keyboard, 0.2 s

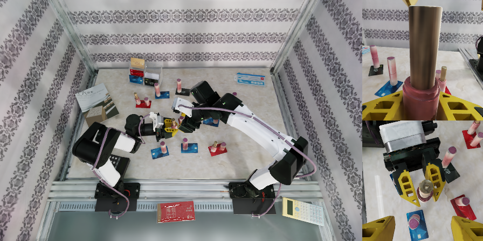R -6 710 404, -63 76 16, 23 -1 97, 51. L -39 795 418, 100 0 9, 9 -2 -100, 24. Camera 957, -1 87 50, 100 2 0

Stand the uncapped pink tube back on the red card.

R> a21 f9 w6 j1 x1 L> x24
